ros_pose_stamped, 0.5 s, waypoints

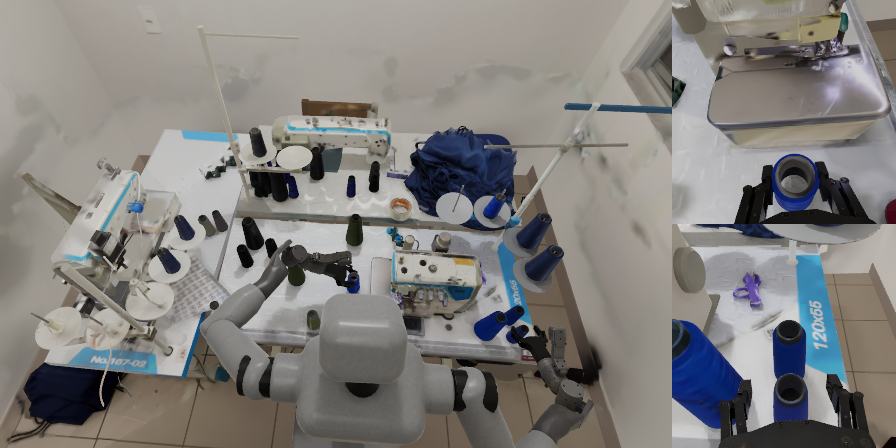R 267 -568 116, 87 9 -48, 10 -99 -1, 70. L 416 19 114, 0 -81 -59, -100 -1 1, 40. Camera -134 49 1380, 52 3 -85, 7 -100 0
right_pose: {position: {x: 0.2670, y: -0.5681, z: 0.1164}, orientation: {x: -0.858, y: -0.042, z: -0.510, w: 0.029}}
right_gripper: {position: 0.0704}
left_pose: {position: {x: 0.4164, y: 0.0190, z: 0.1140}, orientation: {x: 0.635, y: -0.625, z: 0.320, w: 0.322}}
left_gripper: {position: 0.0402}

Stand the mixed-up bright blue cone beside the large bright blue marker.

right_pose: {position: {x: 0.2376, y: -0.5723, z: 0.1735}, orientation: {x: -0.859, y: -0.043, z: -0.509, w: 0.027}}
right_gripper: {position: 0.0711}
left_pose: {position: {x: 0.3789, y: 0.1313, z: 0.1283}, orientation: {x: 0.679, y: -0.578, z: 0.345, w: 0.293}}
left_gripper: {position: 0.0152}
